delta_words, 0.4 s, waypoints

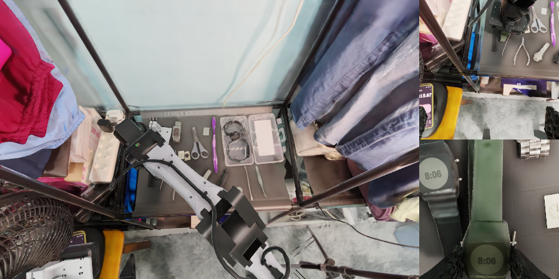R -151 726 258, -3 96 27, 99 6 -11, 38. L -176 454 -23, -8 73 68, 99 0 12, 94. Camera 754, 0 91 41, 100 0 0

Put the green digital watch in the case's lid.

R left 2 up 37 away 2 tipaway 3 tipleft 3 close 12 L right 1 away 1 tipaway 0
